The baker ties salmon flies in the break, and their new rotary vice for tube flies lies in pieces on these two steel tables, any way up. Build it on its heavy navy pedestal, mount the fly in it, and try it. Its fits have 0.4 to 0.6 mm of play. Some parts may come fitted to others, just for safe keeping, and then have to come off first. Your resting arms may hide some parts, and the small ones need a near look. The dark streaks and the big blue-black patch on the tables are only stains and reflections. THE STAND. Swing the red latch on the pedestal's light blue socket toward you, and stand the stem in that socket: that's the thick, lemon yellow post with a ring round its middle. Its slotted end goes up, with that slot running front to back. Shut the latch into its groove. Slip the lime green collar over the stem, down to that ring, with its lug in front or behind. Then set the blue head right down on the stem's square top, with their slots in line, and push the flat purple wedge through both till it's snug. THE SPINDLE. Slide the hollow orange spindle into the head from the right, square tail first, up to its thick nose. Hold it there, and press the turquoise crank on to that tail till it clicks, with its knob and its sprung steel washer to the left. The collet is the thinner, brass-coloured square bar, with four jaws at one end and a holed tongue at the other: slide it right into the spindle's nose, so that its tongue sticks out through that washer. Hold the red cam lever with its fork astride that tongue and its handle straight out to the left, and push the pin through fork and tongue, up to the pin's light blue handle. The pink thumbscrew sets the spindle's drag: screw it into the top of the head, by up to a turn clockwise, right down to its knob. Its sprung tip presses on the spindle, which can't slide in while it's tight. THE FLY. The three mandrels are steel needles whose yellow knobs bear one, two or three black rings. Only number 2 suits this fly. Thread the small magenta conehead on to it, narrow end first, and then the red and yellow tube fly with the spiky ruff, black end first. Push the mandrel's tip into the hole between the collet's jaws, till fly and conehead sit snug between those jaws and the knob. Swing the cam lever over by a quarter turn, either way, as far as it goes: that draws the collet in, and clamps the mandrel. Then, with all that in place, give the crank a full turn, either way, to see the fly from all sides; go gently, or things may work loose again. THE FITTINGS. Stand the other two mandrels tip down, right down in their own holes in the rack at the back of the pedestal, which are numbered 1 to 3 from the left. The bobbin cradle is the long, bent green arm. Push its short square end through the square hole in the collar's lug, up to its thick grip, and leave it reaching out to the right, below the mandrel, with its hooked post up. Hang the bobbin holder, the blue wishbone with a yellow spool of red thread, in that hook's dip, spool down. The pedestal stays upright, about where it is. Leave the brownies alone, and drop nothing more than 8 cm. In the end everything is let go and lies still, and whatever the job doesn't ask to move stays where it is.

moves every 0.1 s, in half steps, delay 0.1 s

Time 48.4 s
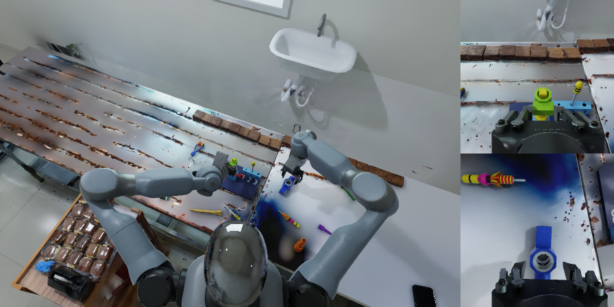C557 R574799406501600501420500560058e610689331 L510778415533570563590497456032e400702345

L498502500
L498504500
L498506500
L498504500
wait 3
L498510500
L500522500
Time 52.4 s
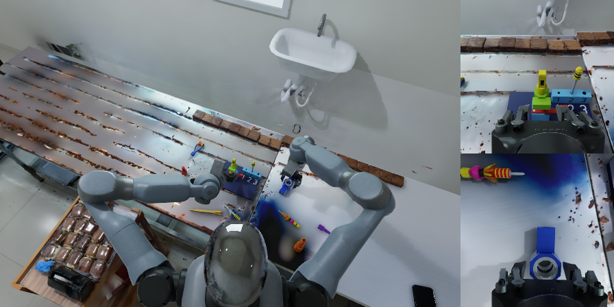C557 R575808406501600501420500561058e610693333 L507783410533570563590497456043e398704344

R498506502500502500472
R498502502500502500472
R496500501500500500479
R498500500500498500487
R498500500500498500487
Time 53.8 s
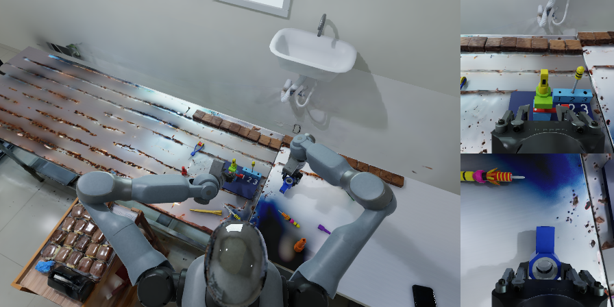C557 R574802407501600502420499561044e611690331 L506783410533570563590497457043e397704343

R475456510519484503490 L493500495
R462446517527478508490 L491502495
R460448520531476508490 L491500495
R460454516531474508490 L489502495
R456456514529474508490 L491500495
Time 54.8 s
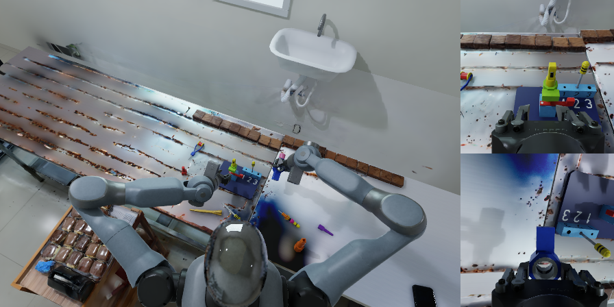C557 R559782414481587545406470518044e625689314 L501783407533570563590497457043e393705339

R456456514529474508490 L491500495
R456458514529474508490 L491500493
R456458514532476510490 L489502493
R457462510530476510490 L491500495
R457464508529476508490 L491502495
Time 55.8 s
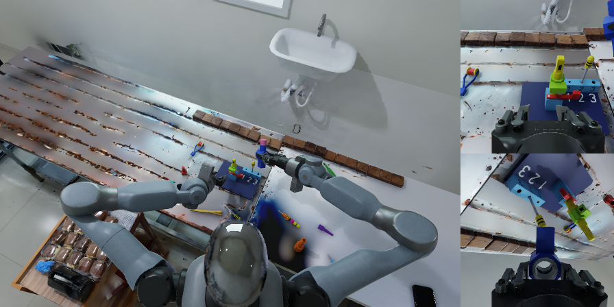C557 R537764420445550567416466457044e634699306 L496783405533570563590497457043e388706334

R454470500529476508490 L489502495
R454470502529476508490 L489502493
R454472500529476508490 L491500495
R451472499531476508490 L491500495
R451476497531478508490 L491500495
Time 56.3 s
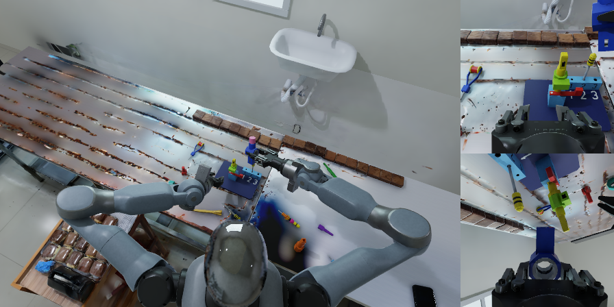C557 R525757419428528563431476432044e633703309 L493783404533570563590497457043e385707331

R451476497529476508490 L491502495
R453478496527478506490 L491500495
R474484502519488503490 L494502497
R476486499515488504490 L495500497
R474484500517486506490 L495500497
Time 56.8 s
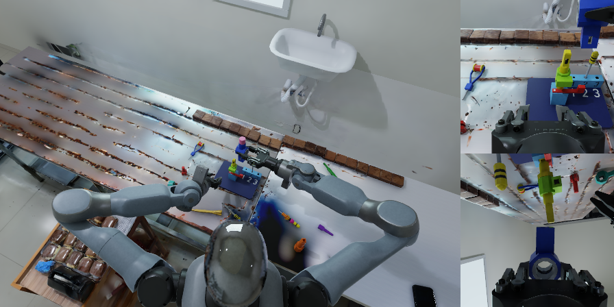C557 R515754417416511553446489417044e630706317 L491783403533570563590497457043e383708329

R476486501517488504490 L496500499
R482490502514492502490 L498502498
R490490501508496503490e499518506
R492496499506496503490e501520506 L498502498
R494500501506496503490 L496500499
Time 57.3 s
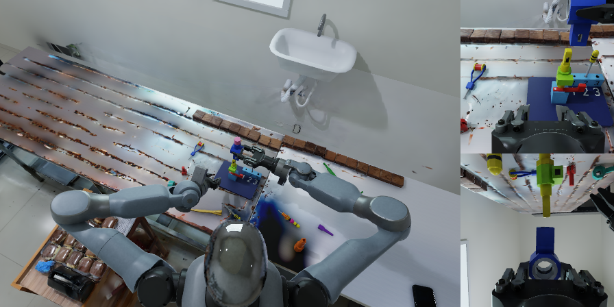C557 R510752416412503547453497412044e627709321 L490783402533570563590497457043e382708327

R492502501506496501490
R490498501506496501490 L498500498
R492498501506496501490
R492500501506496501490e501526504 L498502498
R494498501506496501490e504530501
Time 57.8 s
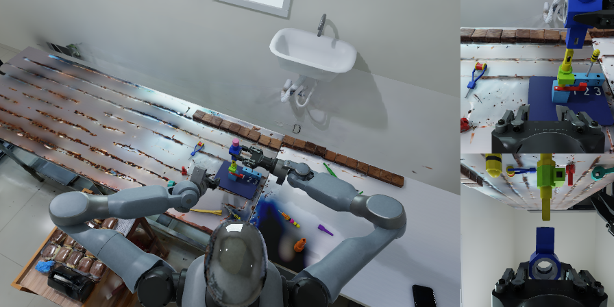C557 R507754416410500543457501410044e627712323 L490783402533570563590497457043e382708326

R500496502
R503494504
R502494502
R502494502
R502494502
R500496502
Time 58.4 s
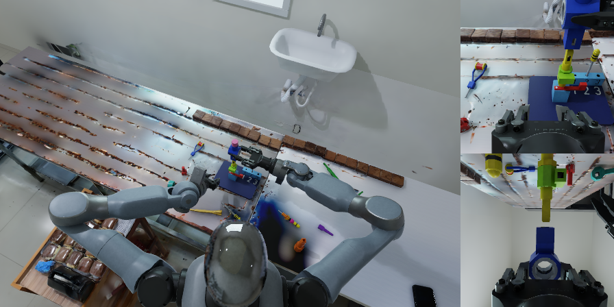C557 R507754416409499542458502409044e627715324 L489783402533570563590497456043e381708326

hold
hold
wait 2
R500506498
R499512496
R499512496
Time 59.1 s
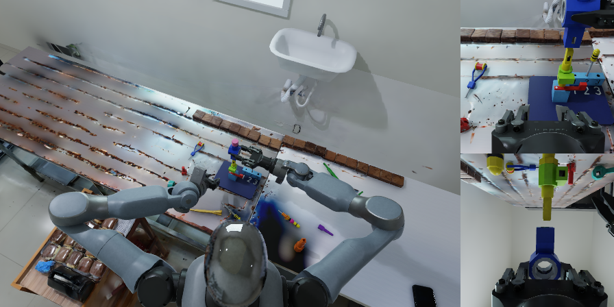C557 R507754416409499542458502409044e627715324 L489783402533570563590497456043e381708326

R500510498
R498508500e504522497
R498512500e504526497
R502510502
R502508502
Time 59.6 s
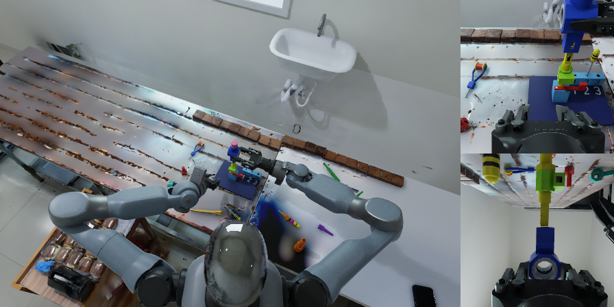C557 R507756416409499542458502409044e627718323 L489783402533570563590497456043e381708326

R502508502
R502508502
R502510502
R500506500e502516498
R500506500e502516498
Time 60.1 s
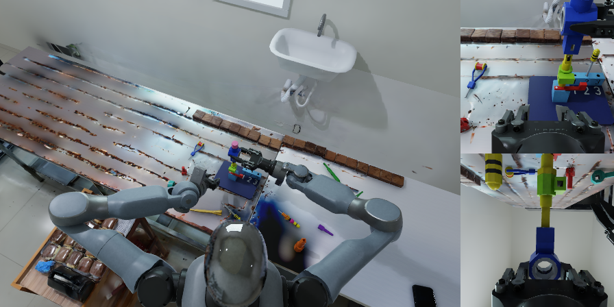C557 R507757416409499542458502409044e628719323 L489783402533570563590497456043e381708326

hold
hold
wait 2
R500512500
R500520500
R500518500
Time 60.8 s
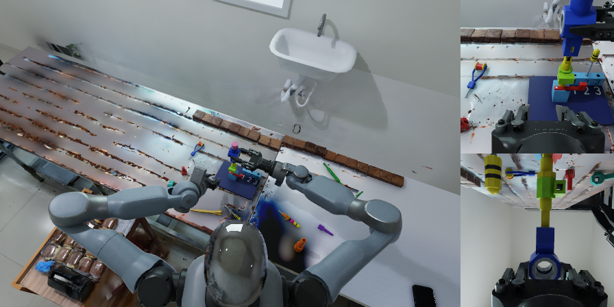C557 R507759416409499542457502410044e628721323 L489783402533570563590497456043e381708326

R498516500
R498514500
R498516500e502522498
R498514500e504524497
R500506500
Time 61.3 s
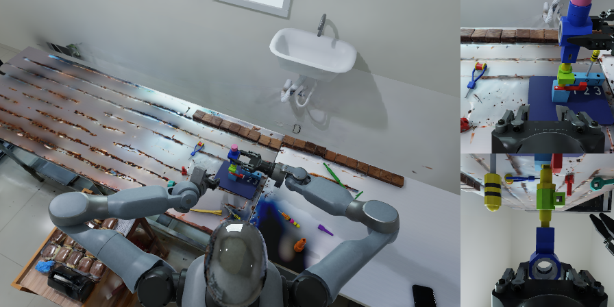C557 R507762416409499542458502409044e628724324 L489783402533570563590497456043e381708326

R502506500
R500506500
R500508500
R500508500
R498506500
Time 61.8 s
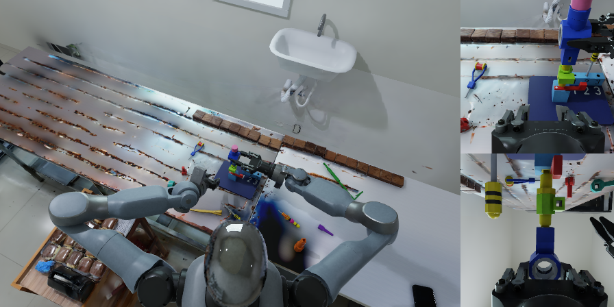C557 R507764416410499543457502410044e628726323 L489783402533570563590497456043e381708326

R498504500
hold
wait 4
R500502498498500500514
R500502498498500500512
R526502486500500500510
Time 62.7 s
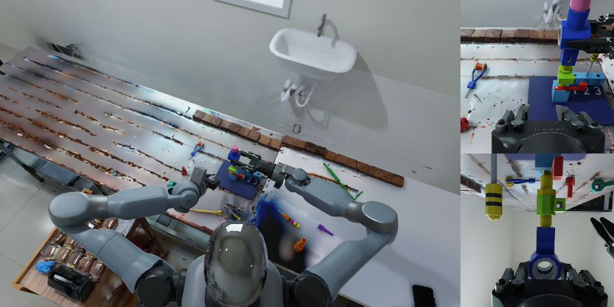C557 R507764416410499543457502410053e629726322 L489783402533570563590497456043e381708326

R553500473
R546500482
R539504476495500491479 L496500503
R548510465489498481478 L494500503
R539502478494500489484 L494500503
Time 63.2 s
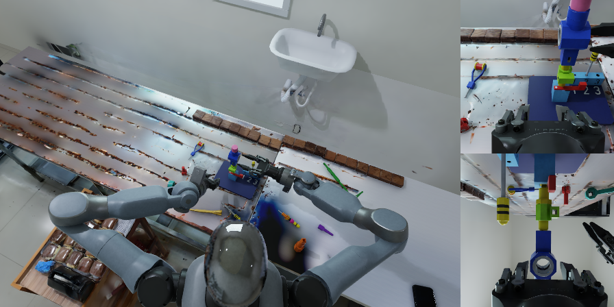C557 R519767410410507543457501410038e633723314 L489784402533570563590497456043e381708326

R535506475492500483500 L493498505
R545520461484500472500 L491498505
R537502477491502481500 L493498505
R531504474489500481500 L495498505
R545522463482500472500 L493498507
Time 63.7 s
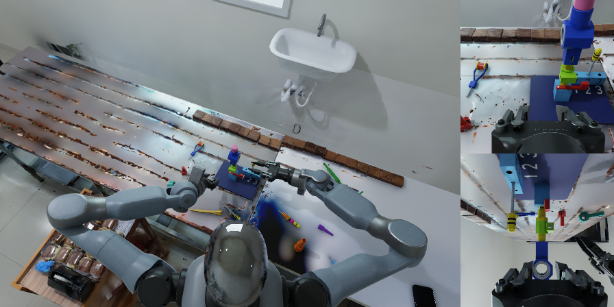C557 R528769405413525542457500410034e638718304 L488783402533570563590497456043e380709325

R533504477492502483500 L493498507
R531506476492500483500 L493498505
R545522463482500472500 L491498505
R533504479489502481500 L493500505
R529504476491500481500 L493500507
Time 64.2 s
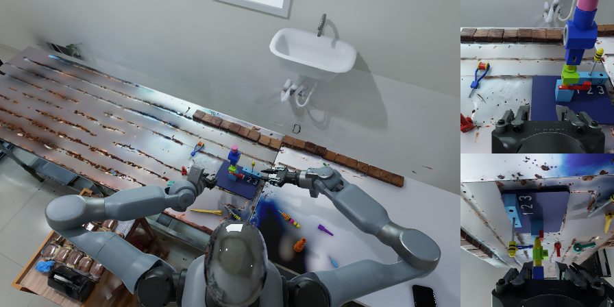C557 R539774398421548538456497410034e641715296 L487783403533570563590497456043e380709324

R547522463484500472500 L493498505
R533506477492500483500 L493498505
R531506478489500481500 L493498505
R548520465482500472500 L491500507
R531504479491500481500 L493500505
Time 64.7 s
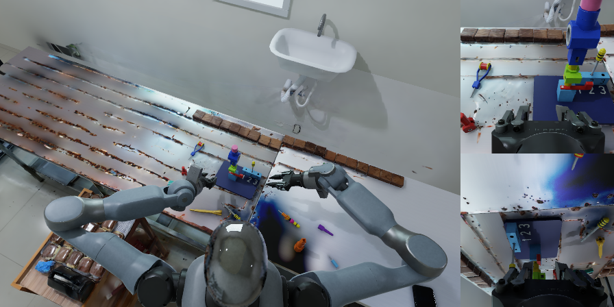C557 R549778391433567531455495411034e641712292 L486783403533570563590497456043e379709323

R531508478491502481500 L493498505
R548522465484502472500 L493498505
R531510476489500481500 L493498505
R529508478489500481500e493466505 L493500505
R548520465484500472500e487452508 L491498507
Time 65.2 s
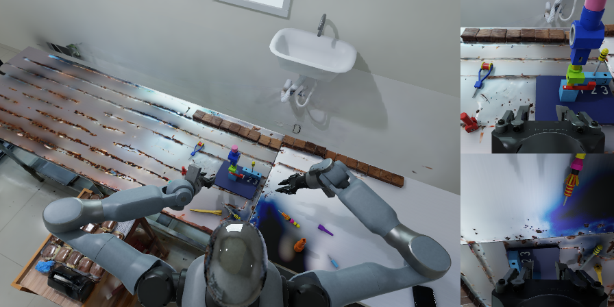C557 R558782385447582524453495412034e641708292 L485783404533570563590497456043e378710322

R533508477489500481500 L493498505
R533510475489500481500 L493498507
R550520465484500472500 L493500505
R533510479489500479500e467416513 L493500505
R537508477489502479500e460416516 L493498505
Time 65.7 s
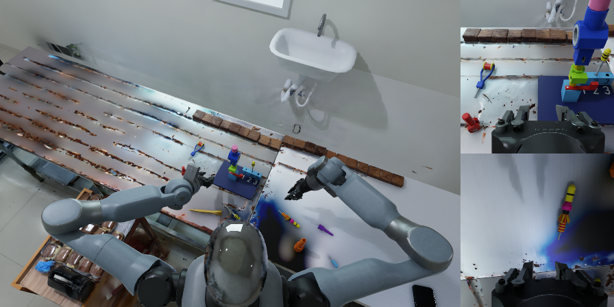C557 R568786377467593512451494413034e635694295 L483784404533570563590497456043e378710321

R554518468484502470500 L491498507e499490496
R537510479489500479500 L493498507e502488498
R535512477489500479500 L493498507
R552518469484502472500e432420532 L493498505
R537510479489502479500e439430525 L493498505
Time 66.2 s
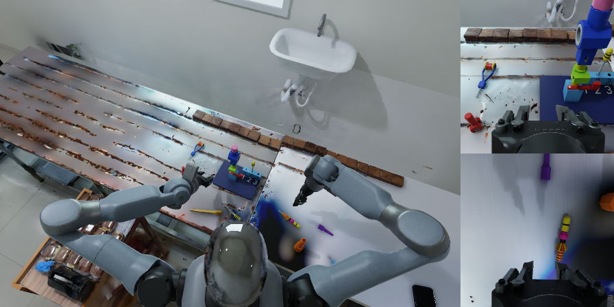C557 R578790371485599501449493414034e626679299 L482784405533570563590497456043e377709320

R541512478489502479500 L493498505
R554518468484502472500 L493498505
R535514477489500479500e434454533 L493498505
R537514477489500479500e428458536 L493498507
R552516467484500472500 L491498507
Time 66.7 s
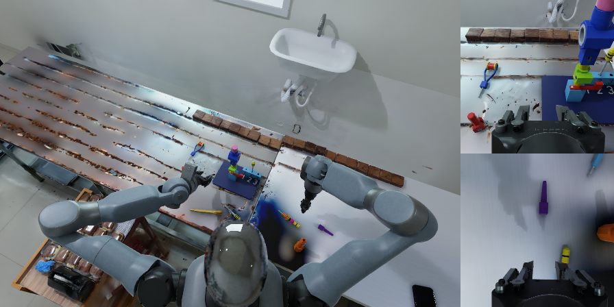C557 R589793364507599490447495415034e608665309 L481783406533570563590497456043e377709319

R537514475487500480500 L493498505
R531514478490502483500e435480537 L495498505
R535514477489502479500e419476543 L495500505e502488498
R539512476489500477500 L493500505e502488498
R526510484492500487500 L495496505
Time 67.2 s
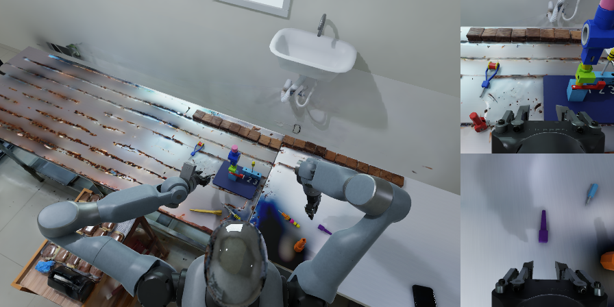C557 R597797359523595480446495416034e594660317 L480784406533570563590497456043e376709318

R519512489495500491500e447494527 L497496505
R517512490495502493500e435490529 L495498505
R517510490497500492500 L495498505
R515508492497500494500 L495498505
R509508491e456498518 L497498505
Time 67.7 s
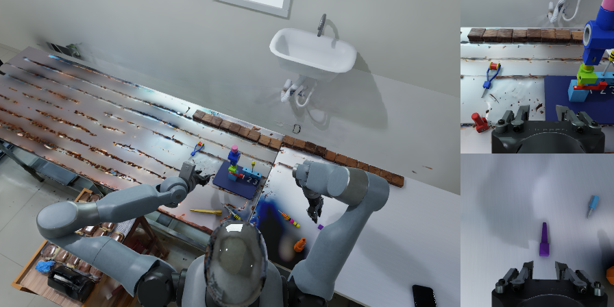C557 R601800356530592476445496416034e583659323 L479783406533570563590497456043e376708317

R507508493497500496500e448496519 L497498505
R512504496497500494500 L496498503
R507506493 L496498503
R507506495497500496500 L496500503e502488500
R506504497e481502509 Le504486501
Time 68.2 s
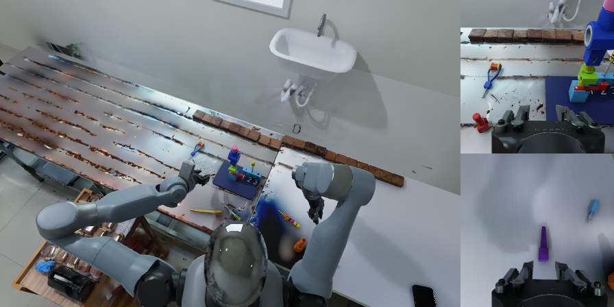C557 R603801354533591474445495416034e577660326 L478784407533570563590497456043e376708317

R504502497e482500504
hold
hold
hold
hold
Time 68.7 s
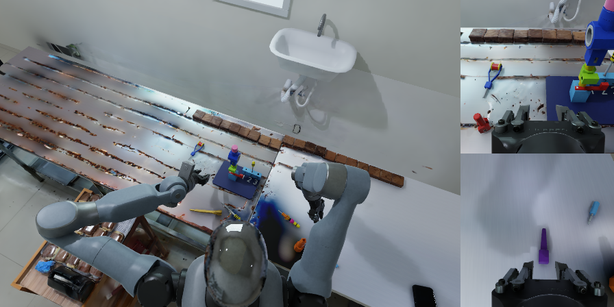C557 R603802354534590473445495416034e575660327 L478783407533570563590497456043e377707317

hold
hold
hold
R503514495
R509526493
R506524487
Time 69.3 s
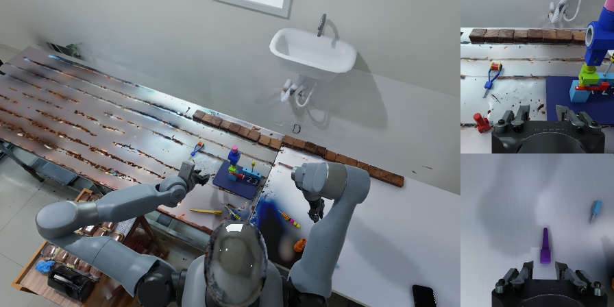C557 R604803354534590474446496416034e575660328 L478783407533570563590497456043e377707317

R505520489
R505518493
R505518491
R505516491
R503514492e493506509
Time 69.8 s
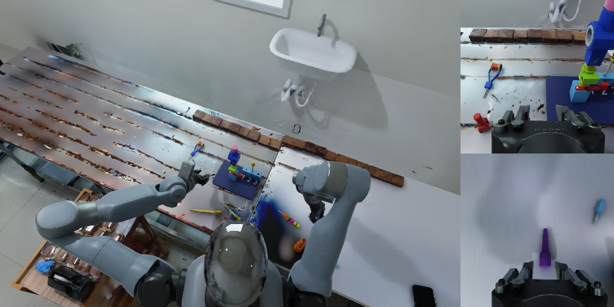C557 R606808353534590474446496416034e577663330 L478783407533570563590497456043e377706317

R503512494e491506507
R505510495
R503510495
R503510495
R501506496500502500473
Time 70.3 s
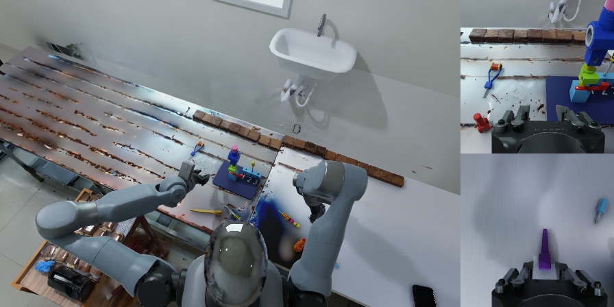C557 R607810352534590474446496416034e576664332 L478783407533570563590497456043e377706317

R499502496500502500473
R500500498500500500482
R500502498500500500489
R500502498500500500489
R500500498500500502489
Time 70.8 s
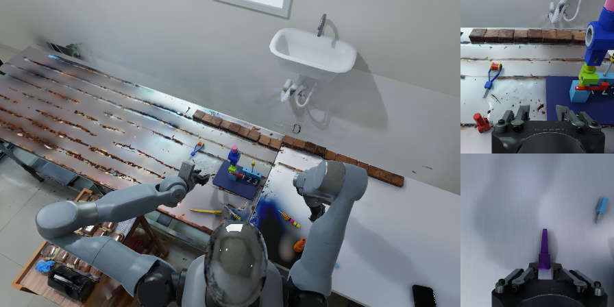C557 R607811352534590474445496416019e577664332 L478783407533570563590497456043e377706317

hold
hold
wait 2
R498470500
R496440501
R488442514506496503490
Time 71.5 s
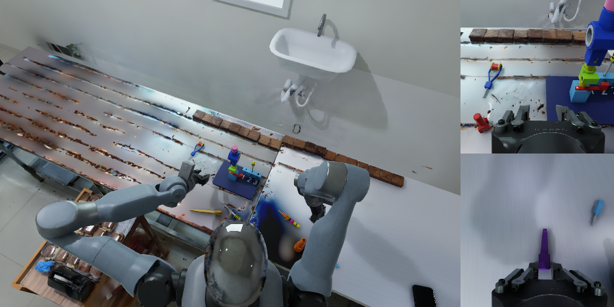C557 R606805351532591473445495417019e577661328 L478783407533570563590497456043e377706317

R478462515511492507490
R456474518516484514490
R441476524521480521490
R460482516514488514490
R460486516514488512490
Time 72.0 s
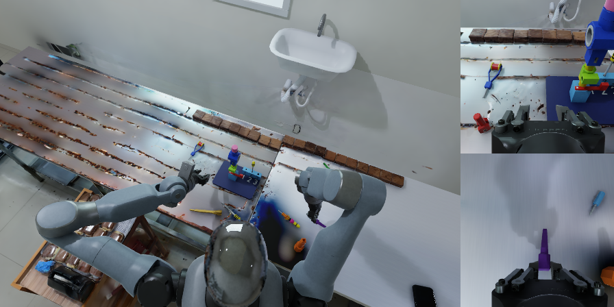C557 R598799355524596487454499411019e579653316 L478783407533570563590497456043e377706317

R443486526521480517490e545484445
R431482528525476519490e554486436
R431482526527478518490
R431482524527478518490
R431482524527478518490
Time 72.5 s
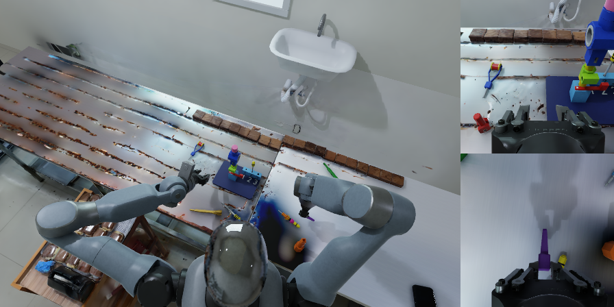C557 R583796361510599509470512405019e588650304 L478783407533570563590497456043e377706317

R431482524527476517490
R431482524528476514490
R431482524528478514490
R431484524528478514490
R433484523530478512490
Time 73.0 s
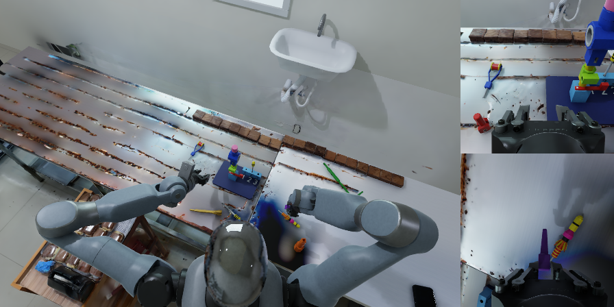C557 R566792367492594534486533407019e597651296 L478783407533570563590497456043e377706317

R432484521530480512490
R430482522530480512490
R430484522530480512490
R430486522532480510490
R432488520531482508490
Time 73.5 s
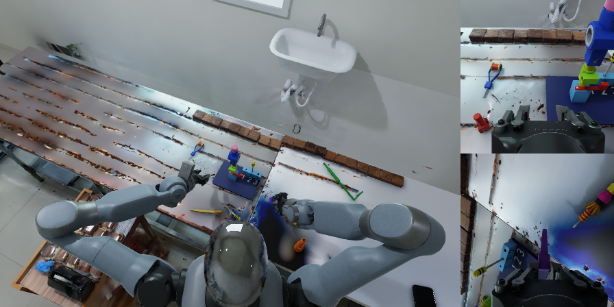C557 R548787375473576558499560420019e603656299 L478783407533570563590497456043e377706317

R430488518531482508490
R432488520531482508490
R432488521531484508490
R434488521531484508490
R432490520533484506490
